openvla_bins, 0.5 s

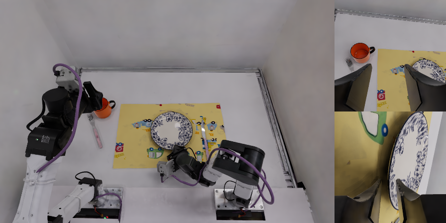R 39 185 989, -57 -28 77, -12 -90 -41, 23. L -263 -60 713, 8 -65 76, 98 -8 -17, 53. Camera 965, -1 -52 -85

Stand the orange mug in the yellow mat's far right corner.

136 138 109 128 121 121 63 105 118 180 132 119 143 96
